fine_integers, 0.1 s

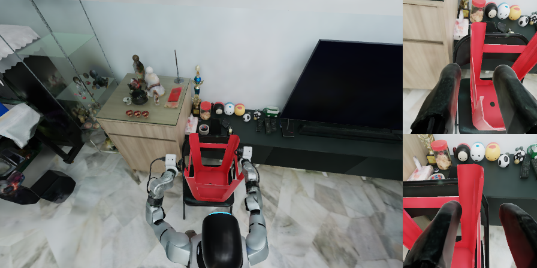R 523 -190 461, 94 2 -35, -1 -100 -8, 39. L 408 189 552, 89 -15 -42, -12 -99 9, 31. Camera -49 63 1351, 62 0 -78, 0 -100 1
52287,-18974,46124,-25309,865,-17581,3915,40821,18940,55222,25353,-775,16016,3078

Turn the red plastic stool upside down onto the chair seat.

51683,-19105,46925,-25352,868,-17559,4032,40816,18944,55197,25358,-776,15997,3164
